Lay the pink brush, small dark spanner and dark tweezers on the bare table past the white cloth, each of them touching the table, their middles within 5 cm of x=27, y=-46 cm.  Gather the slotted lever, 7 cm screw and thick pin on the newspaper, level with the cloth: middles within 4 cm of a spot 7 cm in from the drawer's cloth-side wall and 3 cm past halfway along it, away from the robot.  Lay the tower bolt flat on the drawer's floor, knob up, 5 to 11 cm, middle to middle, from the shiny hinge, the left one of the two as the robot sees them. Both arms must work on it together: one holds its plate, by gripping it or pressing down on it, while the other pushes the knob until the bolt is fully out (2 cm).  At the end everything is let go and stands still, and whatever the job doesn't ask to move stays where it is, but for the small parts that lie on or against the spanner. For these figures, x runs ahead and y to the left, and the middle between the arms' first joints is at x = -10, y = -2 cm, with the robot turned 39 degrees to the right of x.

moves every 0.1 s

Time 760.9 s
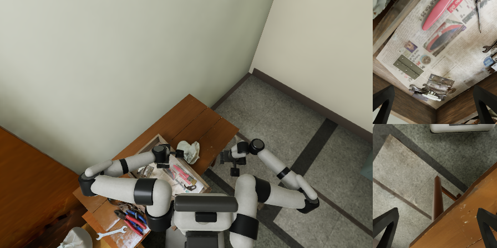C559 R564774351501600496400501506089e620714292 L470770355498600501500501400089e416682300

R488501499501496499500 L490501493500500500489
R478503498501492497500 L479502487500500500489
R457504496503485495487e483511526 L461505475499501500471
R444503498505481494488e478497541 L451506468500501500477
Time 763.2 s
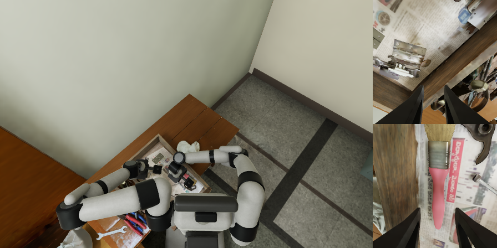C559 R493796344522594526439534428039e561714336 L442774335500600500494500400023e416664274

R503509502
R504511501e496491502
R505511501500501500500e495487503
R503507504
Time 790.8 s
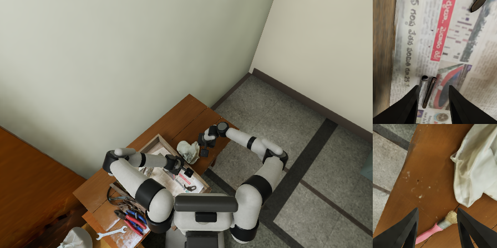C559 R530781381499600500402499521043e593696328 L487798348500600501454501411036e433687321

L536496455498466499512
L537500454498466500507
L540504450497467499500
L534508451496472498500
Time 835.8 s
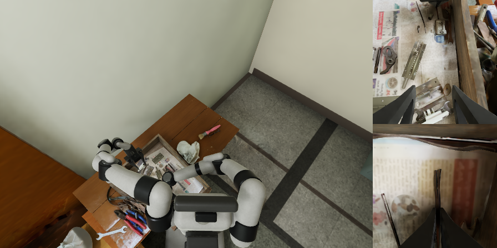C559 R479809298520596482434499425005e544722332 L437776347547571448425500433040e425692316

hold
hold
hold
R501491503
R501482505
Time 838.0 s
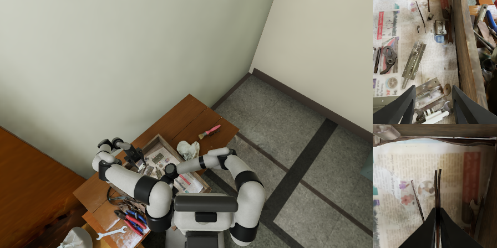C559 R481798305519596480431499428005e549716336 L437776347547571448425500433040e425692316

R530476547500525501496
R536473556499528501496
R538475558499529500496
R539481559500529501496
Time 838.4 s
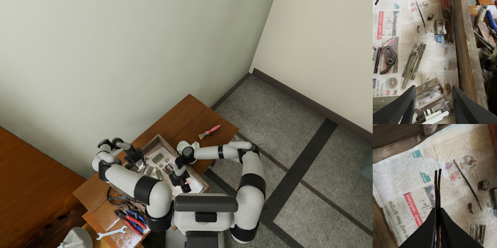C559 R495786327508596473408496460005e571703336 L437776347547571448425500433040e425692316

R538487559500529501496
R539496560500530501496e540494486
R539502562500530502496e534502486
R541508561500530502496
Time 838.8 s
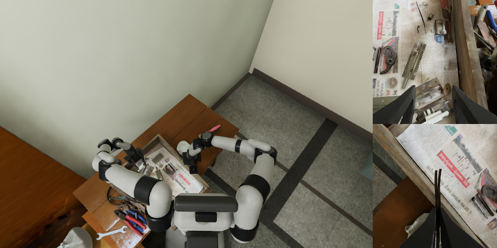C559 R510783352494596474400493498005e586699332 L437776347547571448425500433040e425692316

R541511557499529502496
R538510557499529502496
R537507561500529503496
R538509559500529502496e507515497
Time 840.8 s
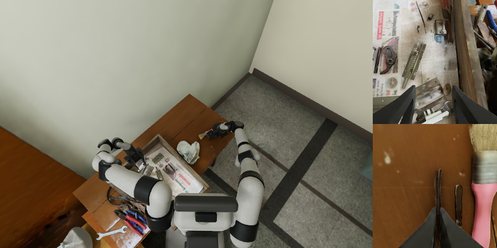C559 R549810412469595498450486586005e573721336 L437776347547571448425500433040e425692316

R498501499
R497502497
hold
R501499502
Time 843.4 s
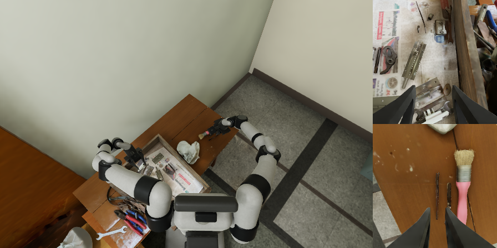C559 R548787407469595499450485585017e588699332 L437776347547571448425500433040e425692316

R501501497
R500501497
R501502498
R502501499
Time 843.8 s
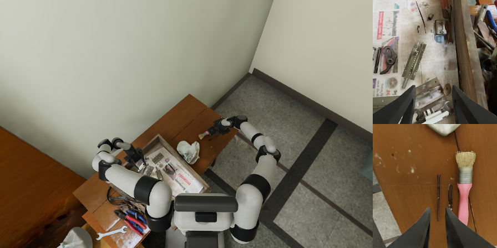C559 R548788406469595498449485585017e588699332 L437776347547571448425500433040e425692316

hold
hold
hold
hold
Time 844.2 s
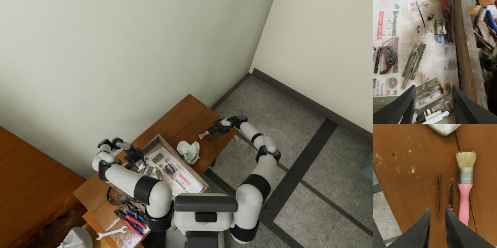C559 R548788406469595498449486585017e588699332 L437776347547571448425500433040e425692316

hold
hold
hold
hold
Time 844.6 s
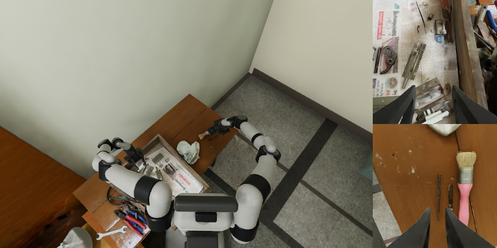C559 R548788406469595498449486585017e588699332 L437776347547571448425500433040e425692316

hold
hold
hold
hold
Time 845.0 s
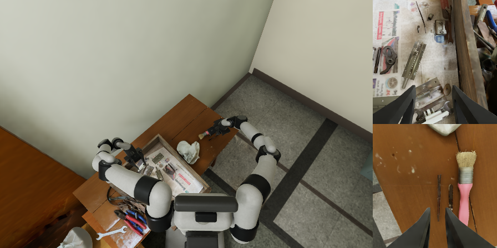C559 R548788406469595498449486585017e588699332 L437776347547571448425500433040e425692316

done
